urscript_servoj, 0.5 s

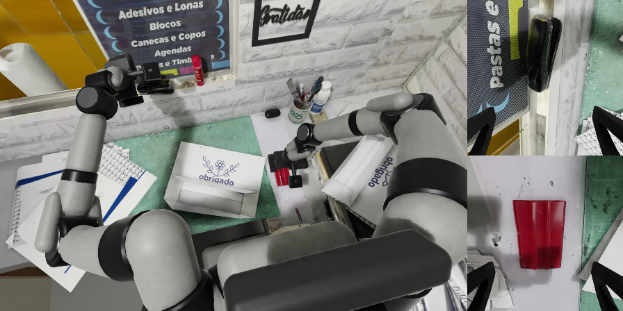R joints -67 34 -111 -77 -45 -20 -26, 334 -197 73, 0 1 -100, 11 99 1, 89. L joints -26 46 -10 -111 -30 20 -72, 601 244 366, 52 -19 -83, -85 -2 -53, 89. Camera 23 81 953, 42 -10 -90, -24 -97 0
servoj([-1.1722, 0.5862, -1.9409, -1.3396, -0.7914, -0.3525, -0.4601]) # right
rq_move(2) # right
servoj([-0.4512, 0.8074, -0.1821, -1.9301, -0.5296, 0.3430, -1.2591]) # left
rq_move(3) # left

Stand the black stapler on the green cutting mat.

servoj([-0.5972, 0.7468, -0.4539, -1.8670, -0.6628, 0.4664, -1.2233]) # left
